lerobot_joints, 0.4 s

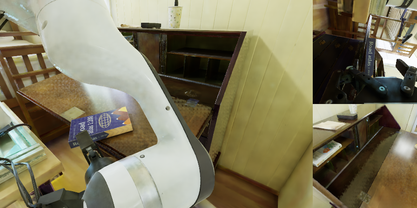R joints -58 74 -36 -79 49 50 -104, 148 -352 -21, 33 94 -8, -15 13 98, 88. Camera -9 -693 285, 72 50 -47, 57 -82 1
{"j1.pos": -58.0, "j2.pos": 73.7, "j3.pos": -35.7, "j4.pos": -79.3, "j5.pos": 48.6, "j6.pos": 50.3, "j7.pos": -104.2, "grip.pos": 100}

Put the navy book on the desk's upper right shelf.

{"j1.pos": -57.5, "j2.pos": 75.7, "j3.pos": -36.2, "j4.pos": -77.8, "j5.pos": 48.0, "j6.pos": 50.4, "j7.pos": -102.7, "grip.pos": 100}
